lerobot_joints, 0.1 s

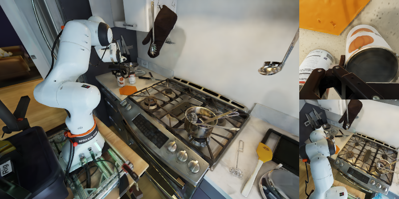R joints 33 39 9 -93 -9 141 5, 548 477 89, 10 9 -99, -66 75 0, 77. Camera -70 -517 630, 59 56 -59, 68 -73 -1
{"j1.pos": 33.3, "j2.pos": 39.4, "j3.pos": 8.8, "j4.pos": -93.1, "j5.pos": -9.3, "j6.pos": 140.8, "j7.pos": 5.1, "grip.pos": 87}

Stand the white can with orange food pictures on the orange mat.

{"j1.pos": 29.6, "j2.pos": 29.7, "j3.pos": 10.0, "j4.pos": -102.0, "j5.pos": -7.6, "j6.pos": 139.8, "j7.pos": 2.4, "grip.pos": 41}
